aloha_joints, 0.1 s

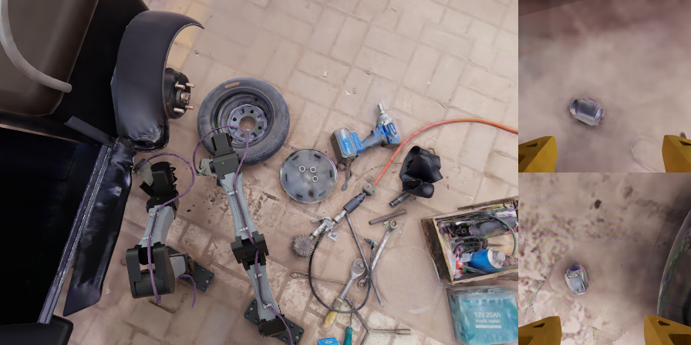R joints 46 152 154 -88 -5 -66, 347 206 85, 0 11 -99, 93 37 4, 42. L joints 38 82 33 -2 -26 -30, 216 436 72, 17 70 -70, 97 -22 1, 55. Camera 197 -24 1295, 17 12 -98, 50 -86 -1
[0.660, 1.434, 0.584, -0.040, -0.462, -0.526, 0.59, 0.808, 2.651, 2.691, -1.528, -0.081, -1.148, 0.45]

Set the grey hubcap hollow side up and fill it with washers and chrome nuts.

[0.661, 1.438, 0.589, -0.086, -0.457, -0.525, 0.59, 0.820, 2.698, 2.704, -1.569, -0.049, -1.164, 0.46]
